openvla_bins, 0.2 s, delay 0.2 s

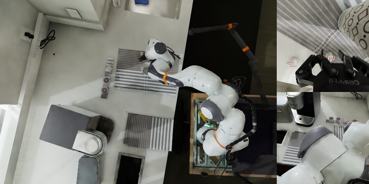R 43 -252 1427, -22 -3 97, -81 56 -17, 56. Camera 1429, 0 -8 -100

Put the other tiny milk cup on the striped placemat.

146 105 114 126 138 100 160
